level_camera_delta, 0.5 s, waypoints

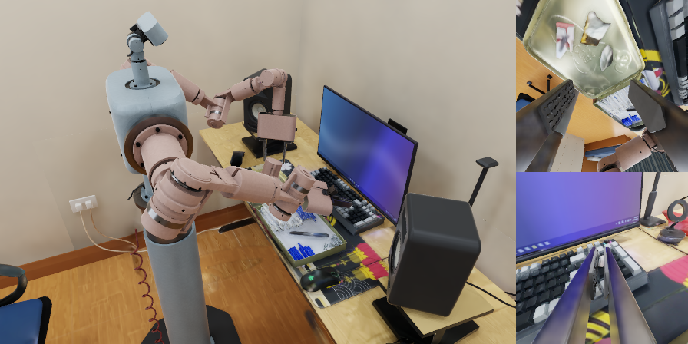R 331 864 1058, 94 33 10, 6 14 -99, 6. L 66 800 1264, -5 96 -26, 98 -1 -22, 68. Camera 953, 0 56 83, 100 0 0

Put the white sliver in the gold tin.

R442475605501447489498 L500500500
